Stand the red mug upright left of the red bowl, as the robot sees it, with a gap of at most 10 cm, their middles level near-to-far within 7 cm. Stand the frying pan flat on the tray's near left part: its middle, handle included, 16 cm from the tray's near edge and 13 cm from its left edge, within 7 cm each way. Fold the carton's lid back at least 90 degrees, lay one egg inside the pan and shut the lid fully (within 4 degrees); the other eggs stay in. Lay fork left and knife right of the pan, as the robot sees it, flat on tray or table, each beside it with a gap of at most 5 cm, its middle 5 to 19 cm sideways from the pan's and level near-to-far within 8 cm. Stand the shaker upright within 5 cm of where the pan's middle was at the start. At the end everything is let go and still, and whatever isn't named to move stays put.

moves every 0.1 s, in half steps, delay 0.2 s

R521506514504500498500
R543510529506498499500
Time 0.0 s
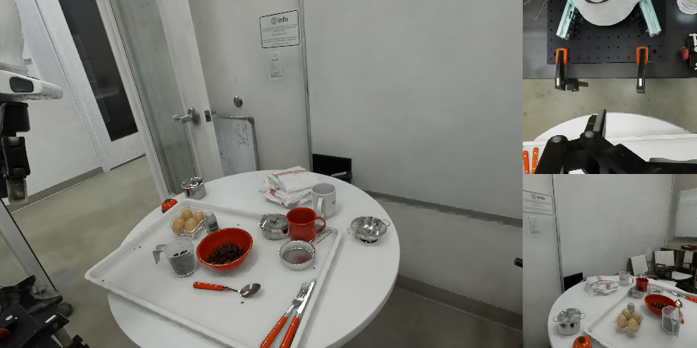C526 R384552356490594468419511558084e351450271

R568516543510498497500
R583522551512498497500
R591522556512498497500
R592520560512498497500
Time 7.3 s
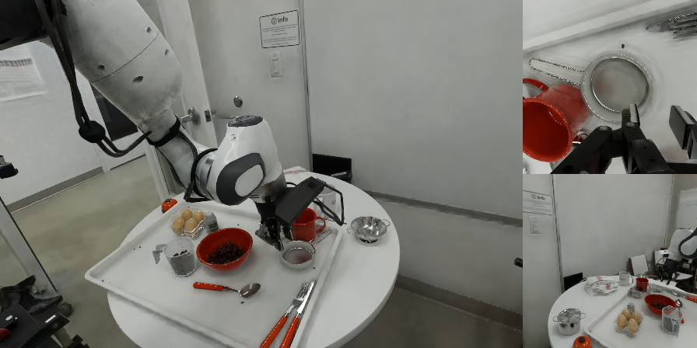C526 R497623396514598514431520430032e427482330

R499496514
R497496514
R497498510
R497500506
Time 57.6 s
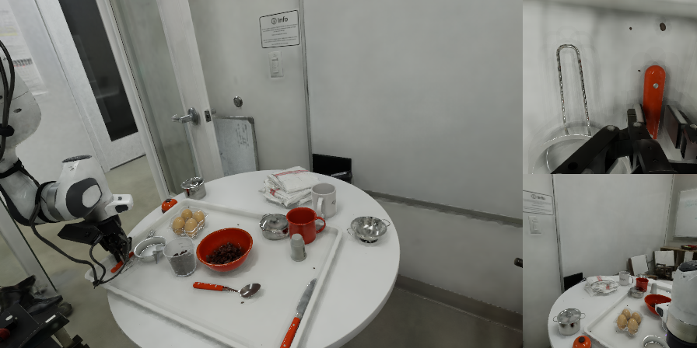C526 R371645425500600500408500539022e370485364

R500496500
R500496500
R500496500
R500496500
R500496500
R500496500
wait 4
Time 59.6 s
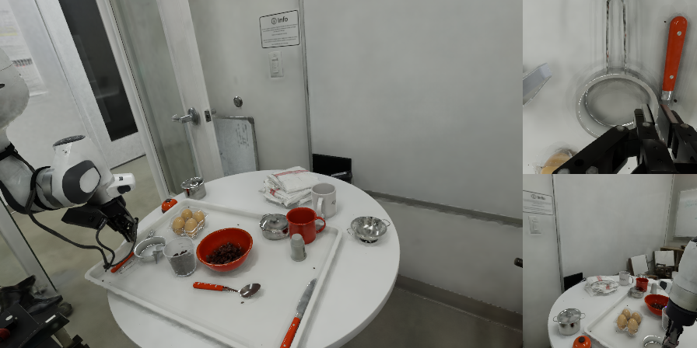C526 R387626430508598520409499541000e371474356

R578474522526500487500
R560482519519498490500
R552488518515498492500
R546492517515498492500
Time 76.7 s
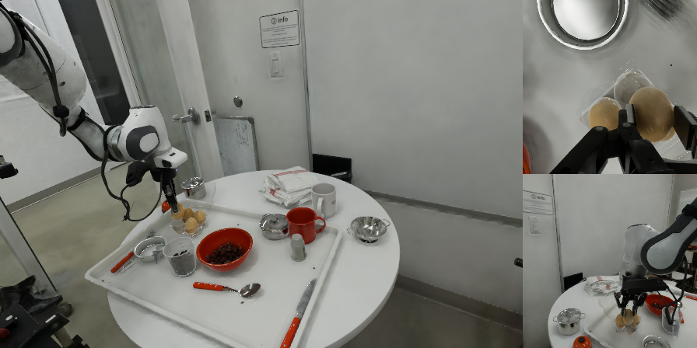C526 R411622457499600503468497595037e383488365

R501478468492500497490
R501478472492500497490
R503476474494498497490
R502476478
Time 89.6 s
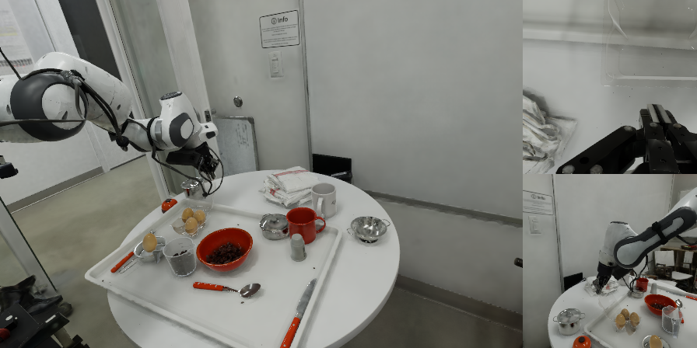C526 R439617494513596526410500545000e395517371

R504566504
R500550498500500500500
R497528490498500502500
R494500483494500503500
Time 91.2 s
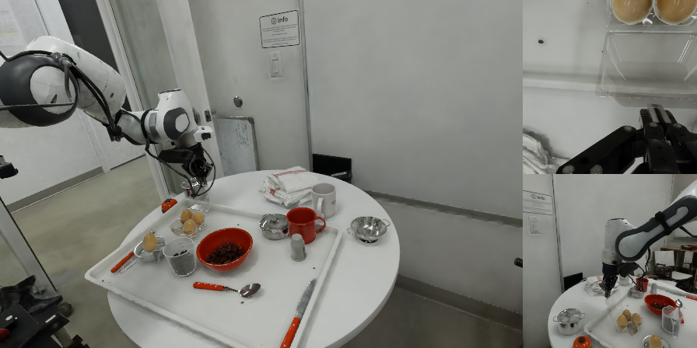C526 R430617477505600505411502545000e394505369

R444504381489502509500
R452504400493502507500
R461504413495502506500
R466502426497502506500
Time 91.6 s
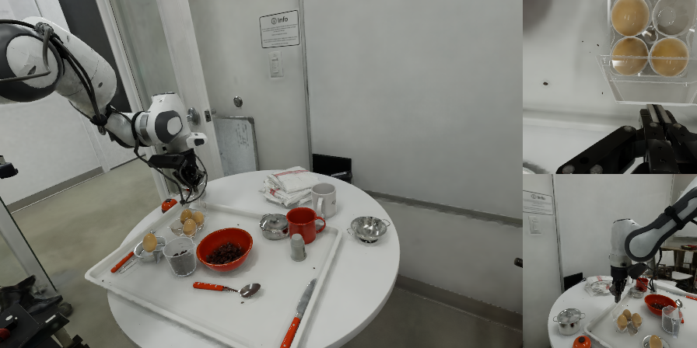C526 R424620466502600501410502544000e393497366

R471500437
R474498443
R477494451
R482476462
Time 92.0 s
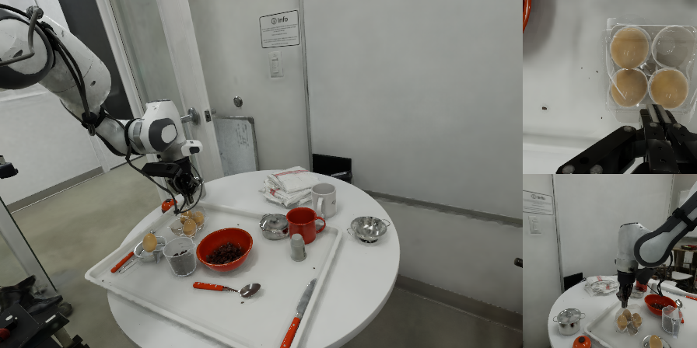C526 R422623460502600500410502544000e393493365

R485458468
R489458473
R489464473
R487476470
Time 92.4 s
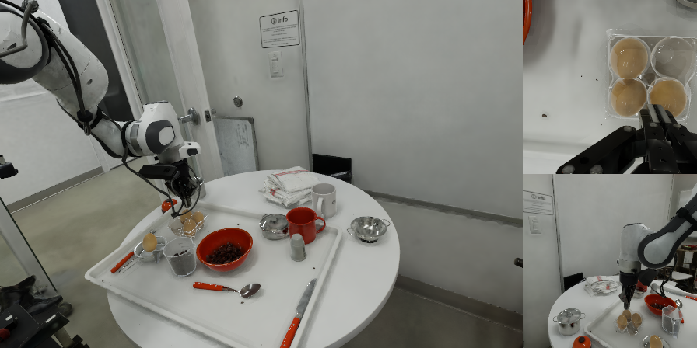C526 R421621459502600501410501544000e393491364

R487484470498502504500
R487488472498502504500
R490492479
R495496487
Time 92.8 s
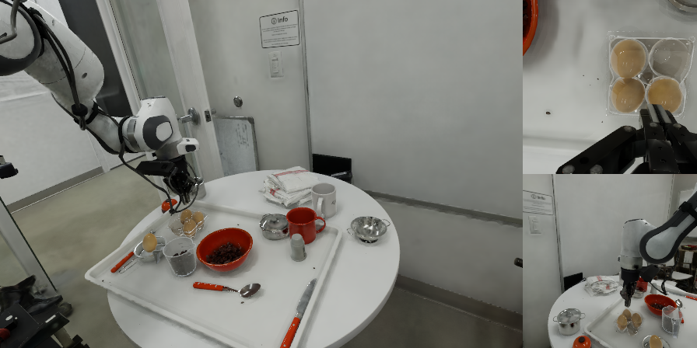C526 R420618457501600500411501545000e392487362

R499500494
hold
R502504504
R503504506
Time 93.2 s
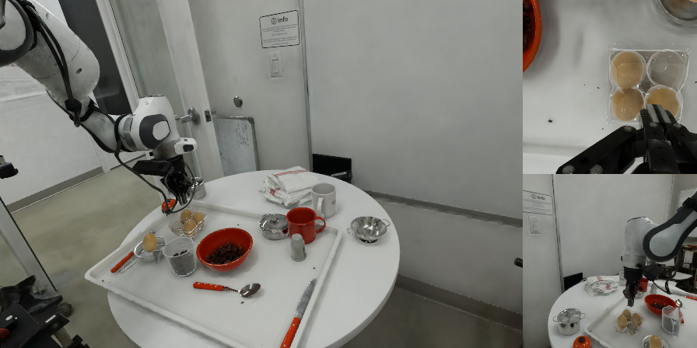C526 R419618455501600500411501545000e392486361

R501504506
R501504506
R501504506
R501504506
R501504506
R501504506
R501504506
R502504504
R502504504
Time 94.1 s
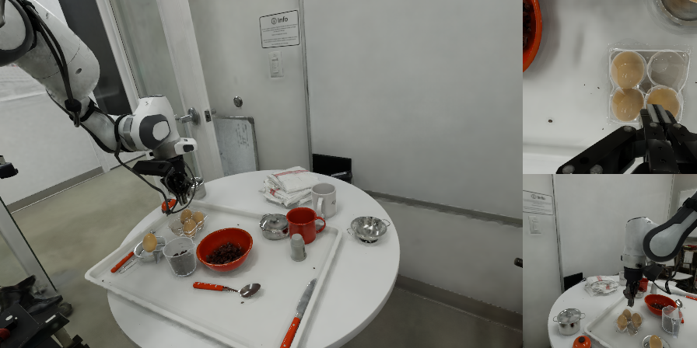C526 R420618455501600500411500545000e392486361

R502504504
R502502504
R502502504
hold
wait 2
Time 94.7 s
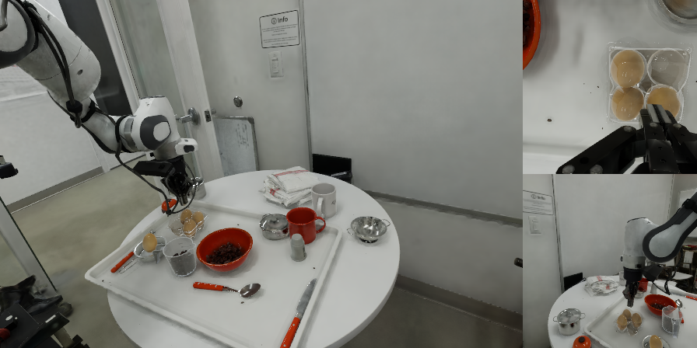C526 R420618456501600500411500545000e392486361

hold
hold
R523498488498494500532
R548498479498486498532
R574496470498478496530
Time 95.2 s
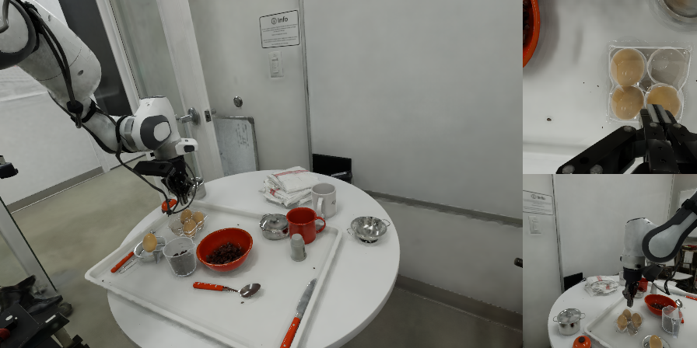C526 R420618456501600500410500544002e393486361

R588496463498474496520
R593494462499472494511
R593492462499470492500
R588492463499470492500
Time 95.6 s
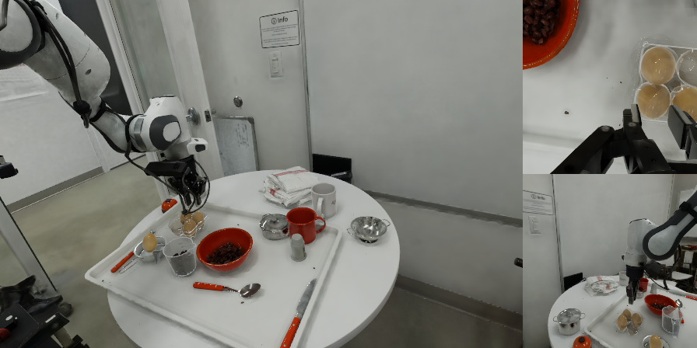C526 R432619451501600500406501534032e397486359

R586492465499470492500
R586490465499468492500
R588490467499468490500
R588492467501468490500
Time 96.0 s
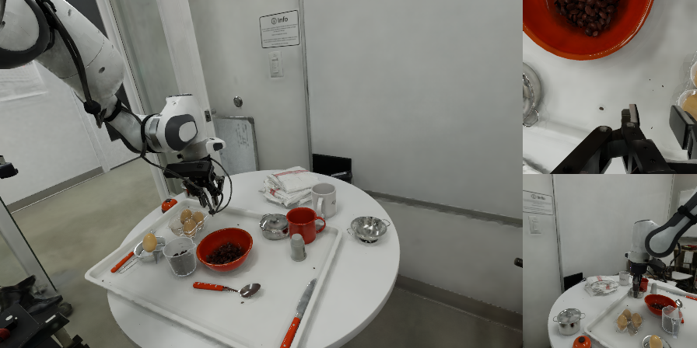C526 R448618445504600500402503518032e403486356

R588492467501468490500
R588494467499468492500
R588494467499470492500
R588496469499470492500
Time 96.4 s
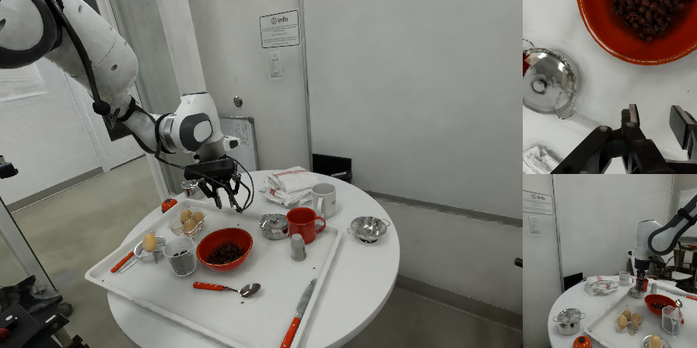C526 R460617440506600502400506505032e408487353

R590498469499468492500
R590498471499468492500
R592500472501468490500
R592500472501468490500
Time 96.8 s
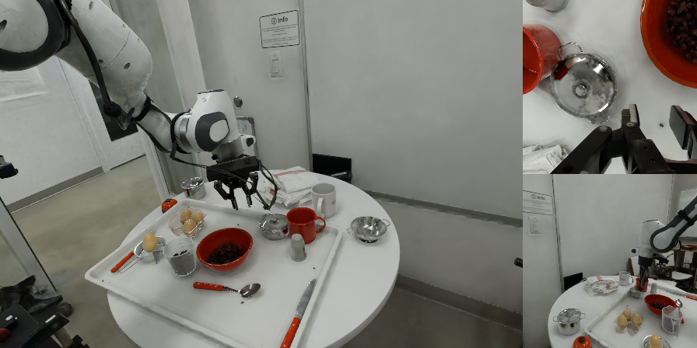C526 R473616435508600502401508490032e414488350

R589500473499468490500
R585500475499470492500
R579500480499472492500
R568500483499476494500
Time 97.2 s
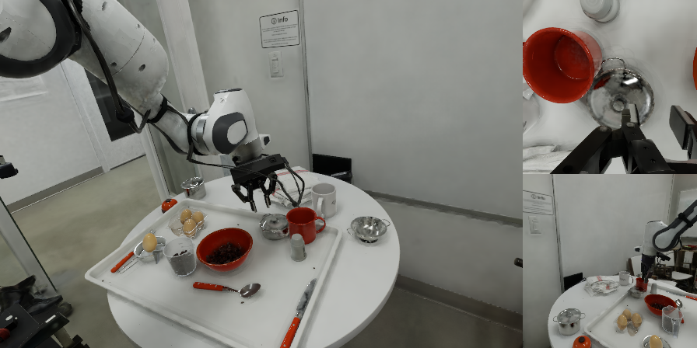C526 R489616429511599505404512474032e420490346

R556500488499480494500
R545500491499484494500
R529502495498488496500
R525500497498488496500
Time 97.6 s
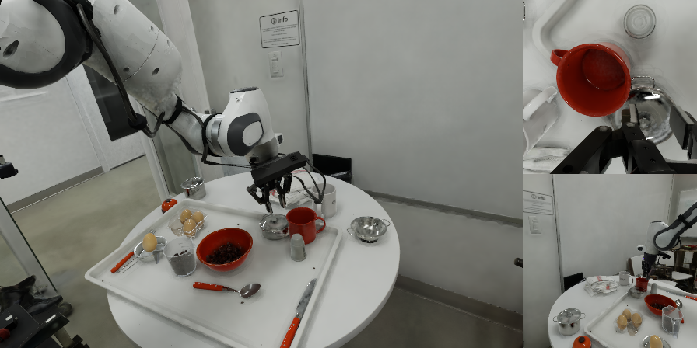C526 R497616426512599506407513466032e423492344

R520500498498490496500
R523500496496490496500
R521500496496492496500
R521500494496492496500
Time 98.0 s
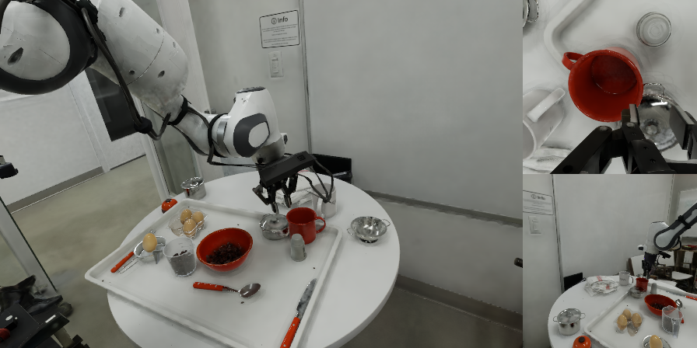C526 R500616425512599507408514462032e425493343

R521500494496492496500
R517500494496492496500
R513500495496494496500
R506500499496496498500
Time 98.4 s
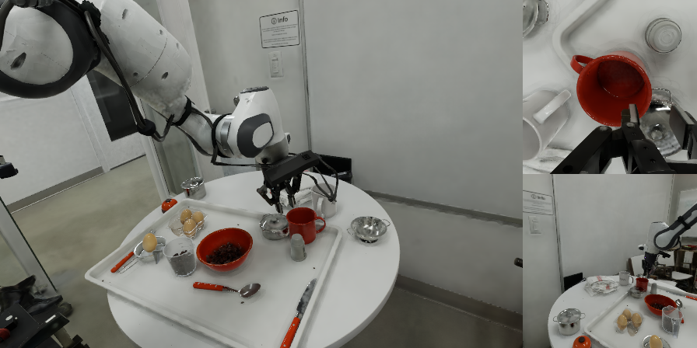C526 R502616425513599508410515460032e426494343

hold
hold
hold
hold
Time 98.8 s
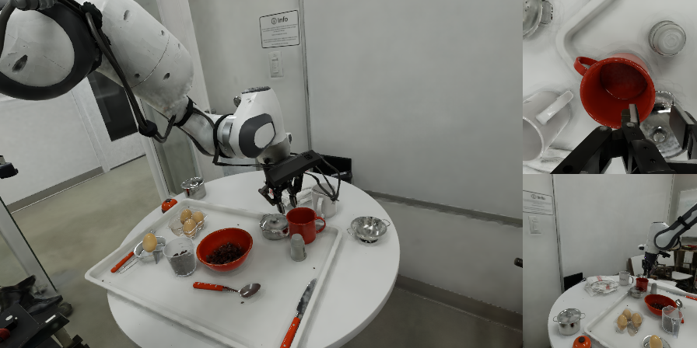C526 R503616425513599508410515459032e426494343

hold
hold
hold
hold
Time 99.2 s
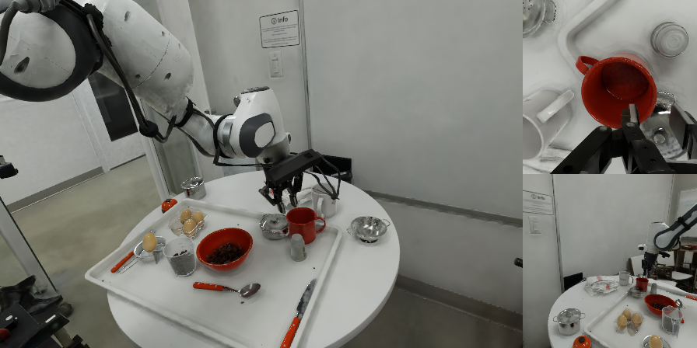C526 R503616425514599507411516457032e426495343

hold
hold
R498526500
R498552500
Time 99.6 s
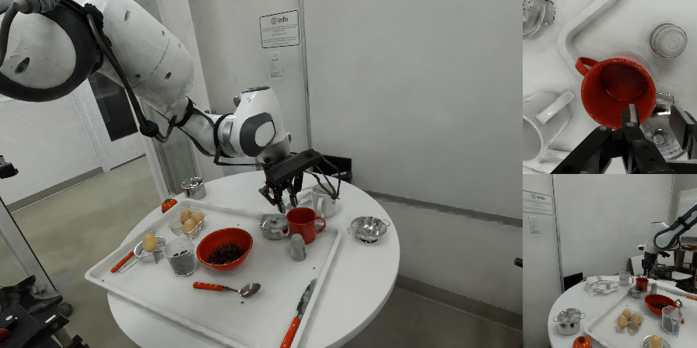C526 R503616424514599506411515458032e426495343

R500572500
R504582504502502498500
R507568509
R511552511505502494500
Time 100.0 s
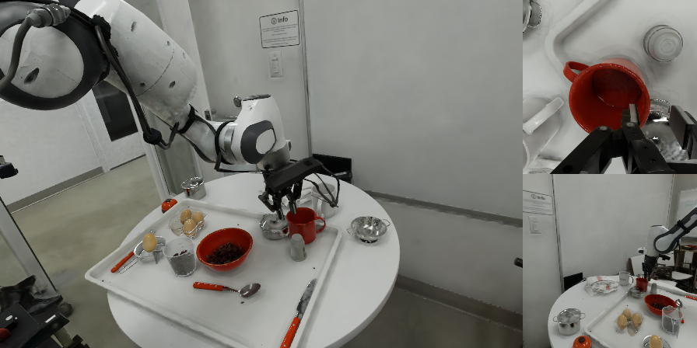C526 R502624423512599504410513458032e427499344

R513536511505500494500
R515524512505500494500
R515514510505500492500
R513508509505500492500
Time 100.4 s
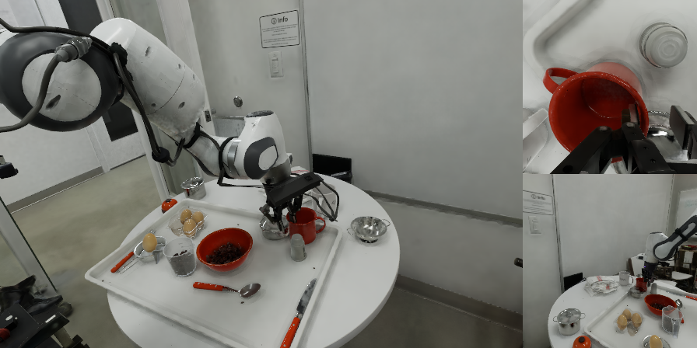C526 R501631423511599505410512459032e429504345

R511504507503498492500
R511500507503498494500
R511500507503498494500
R508500505
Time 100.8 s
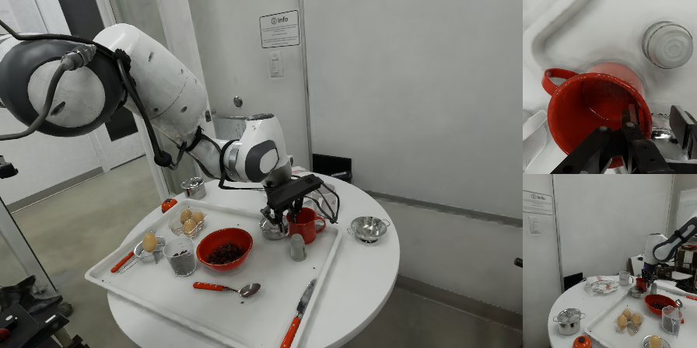C526 R502632424512599505410513459032e429505345

R504502502500500496468
R500502502500500498468
R498502500500500500471
R498500500500500500480
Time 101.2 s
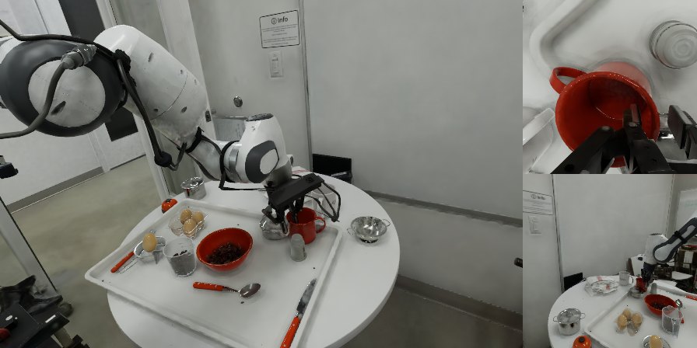C526 R503632425514599506410516459019e429506345

R498500498500502500490
R498500498500502500491
R498500498500502500491
hold
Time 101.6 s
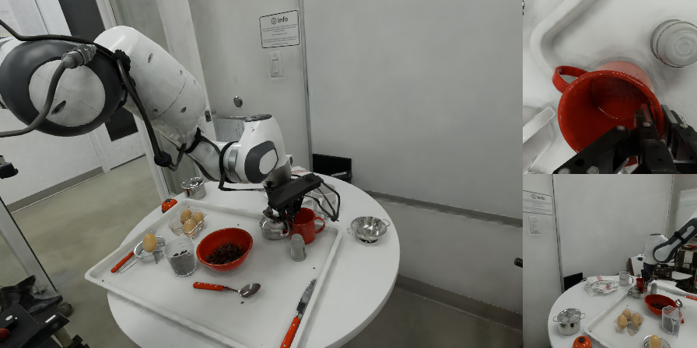C526 R503632425515599506410516459009e428506346

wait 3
R503476490
R506450483
R506440479
R502432478
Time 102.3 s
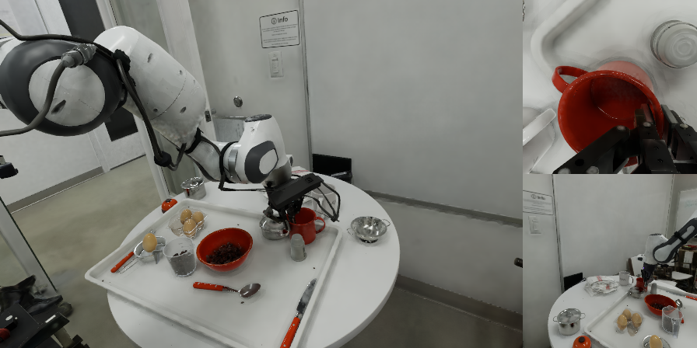C526 R504632424515599506410516459009e428505346

R496438479
R492448481
R488462485499496506491
R485474486499496506491
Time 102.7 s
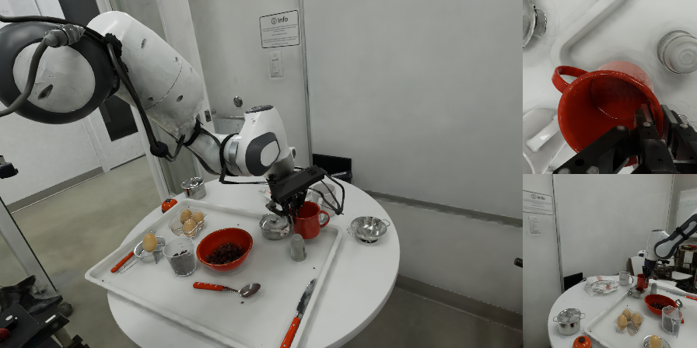C526 R507625423517598507410518461009e428501344

R483480488497496506491
R483482490497496506491
R485482492499496506491
R487480493499496506491
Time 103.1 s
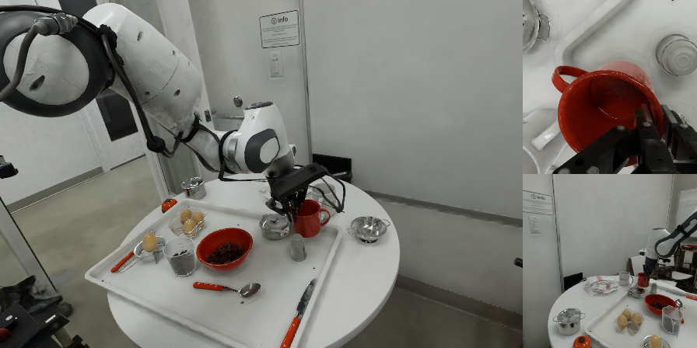C526 R506624422517598506410518461009e428499343

R488480495499496506491
R490486495498496504491
R492492497
R494500499
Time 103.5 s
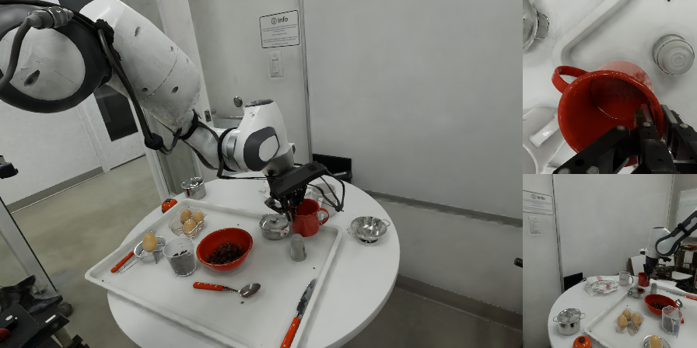C526 R505621421515599506410516459009e427498343

R498504500
R500506500
R504504500
R504502500
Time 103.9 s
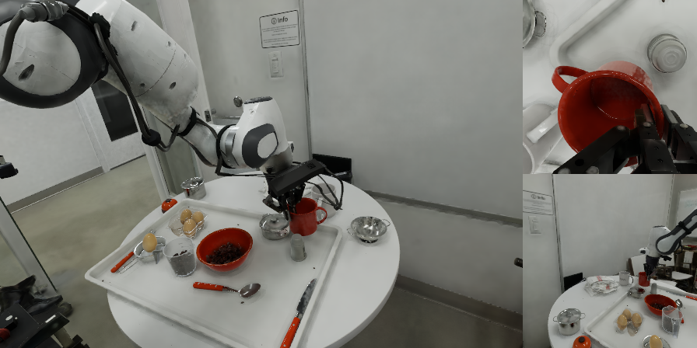C526 R504621421514599506410515458009e427497342

R504502502
R504502502
R504502502
R504502502
R504502502
R504502502
R504502502
R504502502
R504502502
R504502502
R504502502
R497478506
R491452509
R481446512500514500491
R471442509500528502491
R455446509498544502491
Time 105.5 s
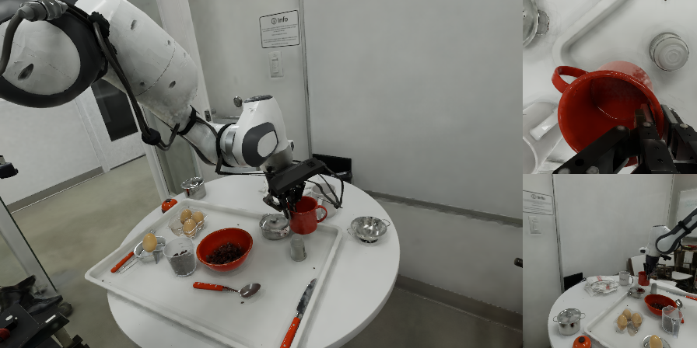C526 R504618423515599507410517461009e426495343

R441452510498552502491
R431456509498556502491
R427456506498560502491
R427454502496560502491
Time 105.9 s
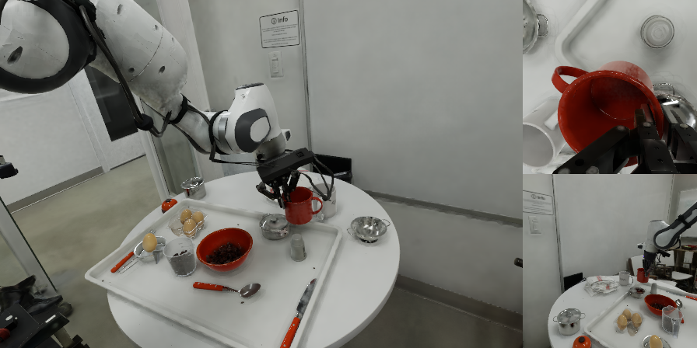C526 R498612428516599504403516482009e422491345

R430452501496562502491
R432452501496562502491
R434452501498562502491
R434456499498562502491
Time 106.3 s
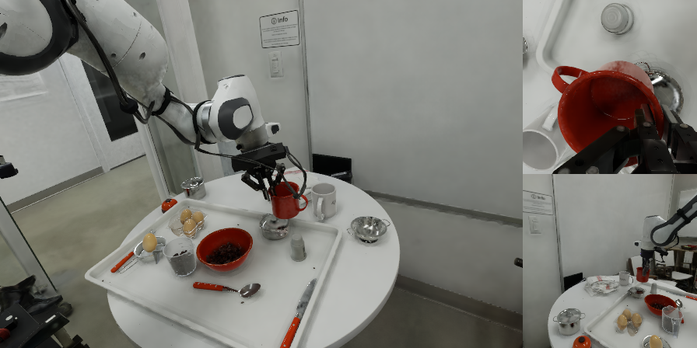C526 R490607432516599500402516507009e416488348

R434458499498562502491
R434462499498562502491
R434464501498562500491
R431466503498562500491
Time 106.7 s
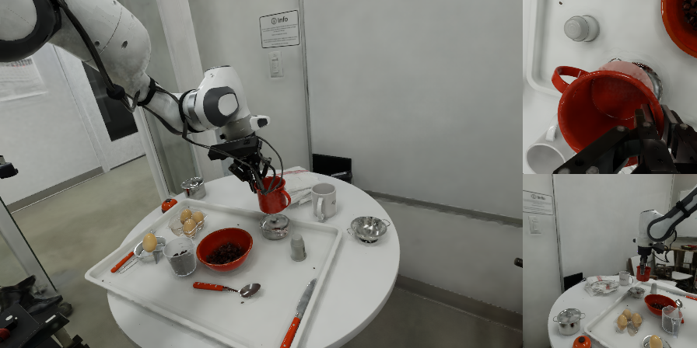C526 R481602435515599495407515535009e410485351

R431468503498562500491
R431472505498562502491
R431472507498562502491
R432476511498562502491
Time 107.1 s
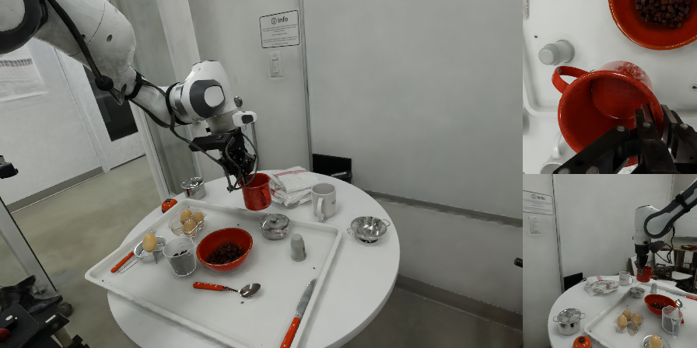C526 R470599439512599491423515562009e404483354

R432476513498562502491
R434480515498562500491
R434484515498562500491
R434486517498562500491
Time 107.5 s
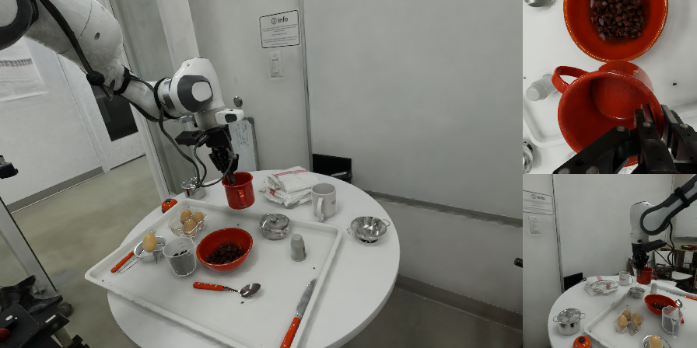C526 R461598442509599488441515580009e400483356

R434490517498562502491
R438494519498562502491
R440498520496562500491
R448506519496562500491
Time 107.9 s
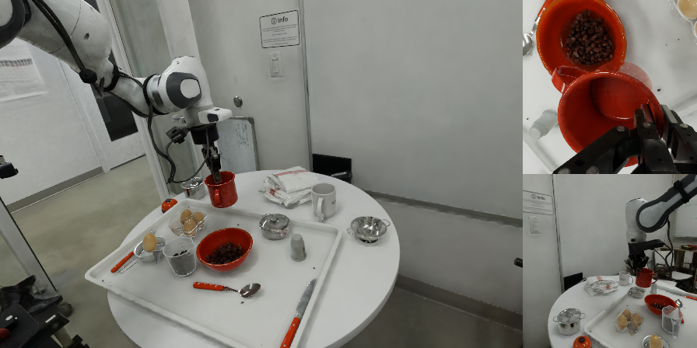C526 R449596447505599486470514594009e395483358

R454516517496562500491
R460540516496546500491
R466560513498532500491
R479582508498520500491
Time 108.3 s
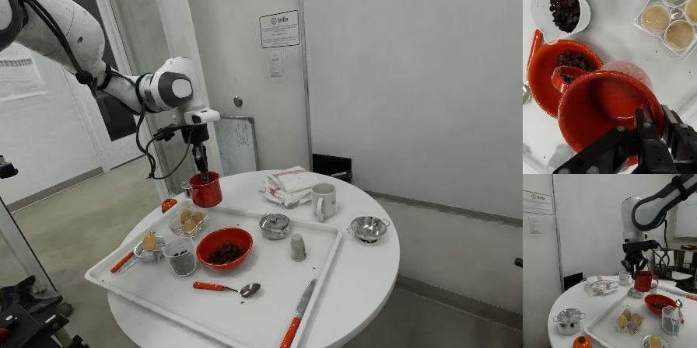C526 R442598450501599485492515599009e393485360

R491594507498514500491
R501600508500510500491
R507598509502508498491
R507590511502508498491
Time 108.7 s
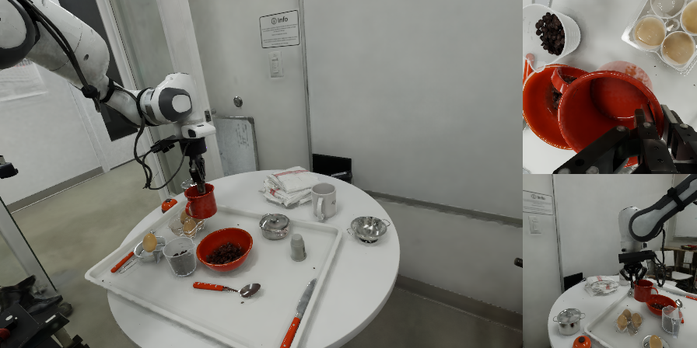C526 R439612449500599483498517598009e393491364

R507576511504508498491
R507562511504508498491
R507544511504508500491
R507534511504508500491
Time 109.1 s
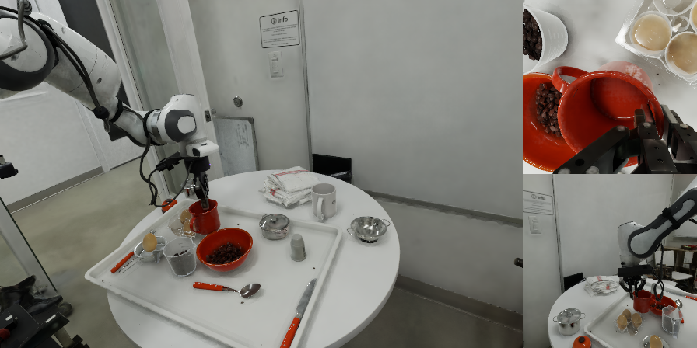C526 R439623449500598483498517598009e394498366

R507528511504506500491
R505526511504506500491
R503526508504506500491
R503526508504506500491
